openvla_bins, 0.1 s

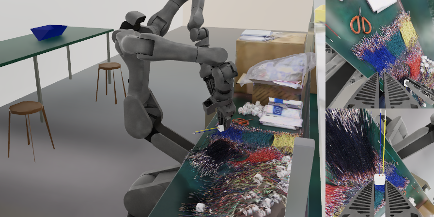R 280 78 1766, 12 65 75, -43 -64 63, 27. L 269 -57 1956, 23 97 -9, 42 -19 -89, 11. Base. Camera 797, 0 -94 -34

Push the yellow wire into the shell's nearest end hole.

121 136 111 121 129 125 0 129 127 128 130 128 129 29 128 128 128
